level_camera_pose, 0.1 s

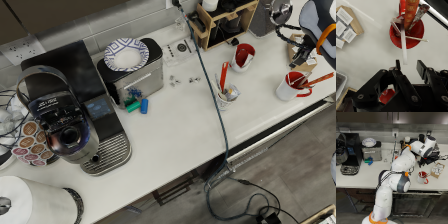R 482 705 554, -5 100 1, -50 -2 -87, 39. Camera 902, 0 90 43, 100 0 0
R621676389495600501450498413039

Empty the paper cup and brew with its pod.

R621676388495600500450498414038
